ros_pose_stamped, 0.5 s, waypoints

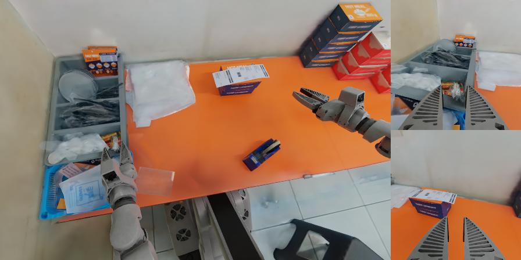R 384 -406 183, 87 18 -46, 20 -98 0, 35. L 358 365 106, 88 15 -46, 17 -99 0, 54. Base. Camera 103 181 774, 35 -18 -92, -27 -96 9
right_pose: {position: {x: 0.3844, y: -0.4064, z: 0.1826}, orientation: {x: -0.849, y: -0.086, z: -0.518, w: 0.052}}
right_gripper: {position: 0.0346}
left_pose: {position: {x: 0.3577, y: 0.3646, z: 0.1059}, orientation: {x: -0.851, y: -0.073, z: -0.518, w: 0.046}}
left_gripper: {position: 0.0536}
base: {forward: 0.0000, left: 0.0000, turn_left: 0.000}

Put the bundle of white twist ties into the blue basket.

right_pose: {position: {x: 0.3844, y: -0.4064, z: 0.1827}, orientation: {x: -0.849, y: -0.086, z: -0.519, w: 0.052}}
right_gripper: {position: 0.0360}
left_pose: {position: {x: 0.3582, y: 0.3641, z: 0.1073}, orientation: {x: -0.849, y: -0.073, z: -0.522, w: 0.046}}
left_gripper: {position: 0.0000}
